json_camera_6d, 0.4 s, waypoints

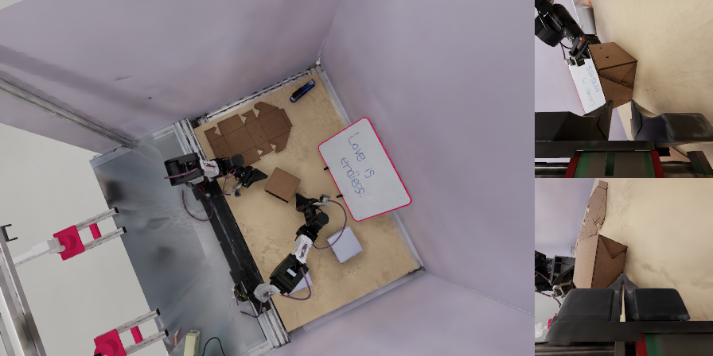R 154 84 1456, -18 -87 46, 69 22 69, 0. L -20 -5 1444, 80 47 37, -37 -11 92, 37. Camera 1490, 0 -9 -100
{"right": {"position": [0.154, 0.084, 1.456], "rotation": [0.705, -0.436, -0.559, 0.687, 0.224, 0.691], "gripper": 0.000}, "left": {"position": [-0.020, -0.005, 1.444], "rotation": [-0.478, 0.874, -0.087, -0.369, -0.109, 0.923], "gripper": 0.037}}

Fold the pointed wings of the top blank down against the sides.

{"right": {"position": [0.147, 0.070, 1.468], "rotation": [0.695, -0.457, -0.555, 0.690, 0.208, 0.694], "gripper": 0.000}, "left": {"position": [-0.011, -0.007, 1.457], "rotation": [-0.447, 0.891, -0.082, -0.371, -0.101, 0.923], "gripper": 0.038}}
